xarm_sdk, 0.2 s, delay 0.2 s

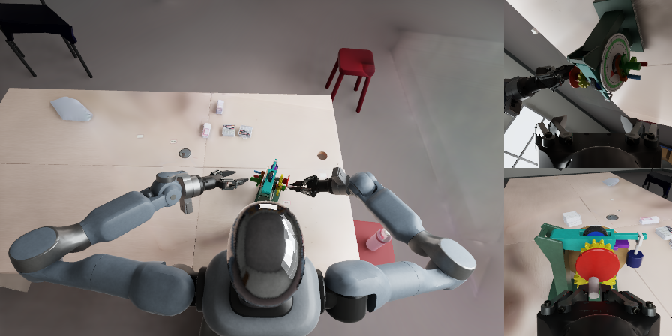R 459 -142 153, 23 81 -54, 96 -28 -1, 15. L 429 68 290, 46 -78 -42, 64 62 -45, 80. Camera -116 27 1247, 52 0 -85, 2 -100 1
right.set_servo_cartesian([458.9, -142.4, 152.6, -179.0, -57.1, 72.9])
right.set_gripper_position(127)
left.set_servo_cartesian([429.0, 67.8, 290.2, -132.7, 51.7, 174.4])
left.set_gripper_position(656)

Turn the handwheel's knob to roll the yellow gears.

right.set_servo_cartesian([470.6, -147.3, 156.0, -180.0, -57.1, 73.2])
right.set_gripper_position(0)
left.set_servo_cartesian([429.0, 67.8, 290.2, -132.6, 51.7, 174.6])
left.set_gripper_position(657)
